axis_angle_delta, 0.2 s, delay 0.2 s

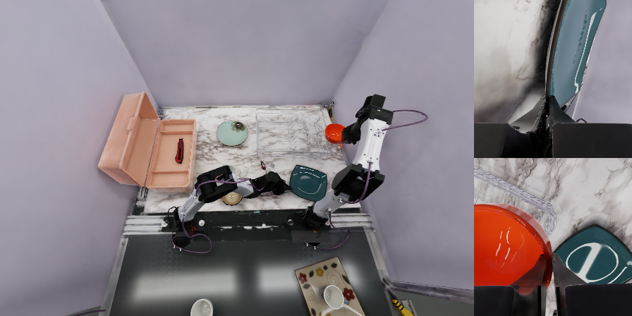R 323 -461 240, 29 -30 -91, -91 -37 -17, 6. L 169 -230 29, 32 -83 -45, 14 -43 89, 4. Camera -167 41 950, 49 0 -87, -1 -100 0

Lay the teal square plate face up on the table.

right position: 0.0 0.0 0.0; rotation: -0.44 0.59 -0.67 0.1; gripper: 0.0
left position: 0.0 -1.2 0.6; rotation: -0.93 0.32 -0.21 2.2; gripper: 0.0
